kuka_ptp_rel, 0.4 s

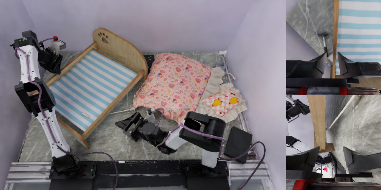R joints 66 106 27 59 15 86, 187 85 74, 61 72 -32, -8 -34 -94, 86. L joints 21 137 139 -76 24 52, 486 439 139, 38 -29 -88, -58 -81 2, 42. Camera -173 19 969, 52 -3 -86, -2 -100 3

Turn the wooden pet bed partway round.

R: PTP_REL {A1 -0.88, A2 8.02, A3 4.93, A4 4.62, A5 -1.85, A6 1.82}
L: PTP_REL {A1 0.05, A2 0.10, A3 0.35, A4 -0.06, A5 0.05, A6 0.04}
L: GRIP(41.2)
